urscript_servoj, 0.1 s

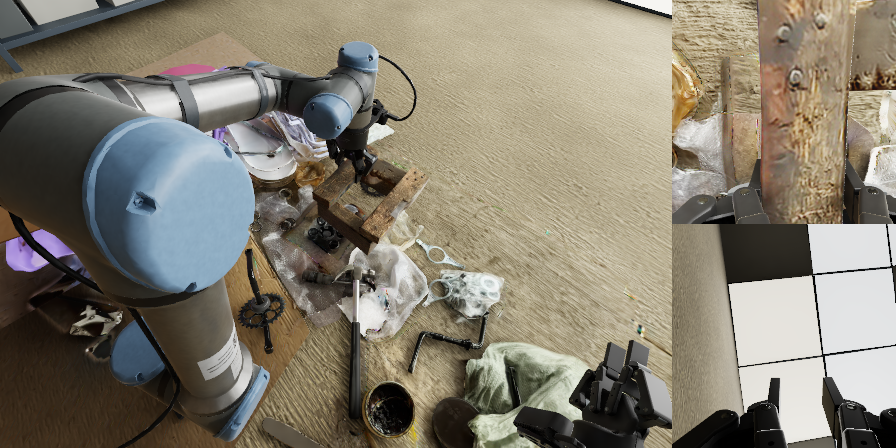R joints -50 -110 -151 90 64 -90, 490 -227 325, 97 22 13, -11 -12 99, 31. L joints -70 -104 -99 -67 90 11, 570 370 171, -1 0 -100, 14 -99 0, 49. Camera 135 -7 779, 40 39 -83, 71 -71 1
servoj([-0.8799, -1.9229, -2.6353, 1.5661, 1.1106, -1.5626]) # right
rq_move(166) # right
servoj([-1.2254, -1.8105, -1.7358, -1.1715, 1.5766, 0.1865]) # left
rq_move(111) # left

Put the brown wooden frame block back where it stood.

rq_move(168) # right
servoj([-1.1352, -1.7128, -1.8540, -1.1437, 1.5758, 0.2766]) # left
rq_move(228) # left
